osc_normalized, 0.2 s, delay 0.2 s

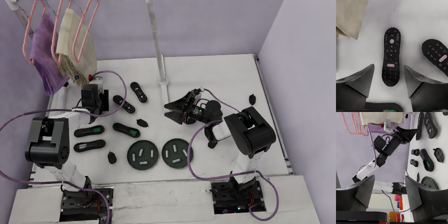R 309 -39 170, 46 89 1, 2 1 -100, 65. L 431 303 56, 77 17 -62, 6 -98 -19, 65. Camera -166 -26 967, 50 -1 -86, -5 -100 -1

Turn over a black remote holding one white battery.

[0.000, 0.000, 0.000, 0.000, 0.000, 0.000, -0.53, -0.019, 0.008, -0.096, 0.007, 0.021, -0.014, -0.52]
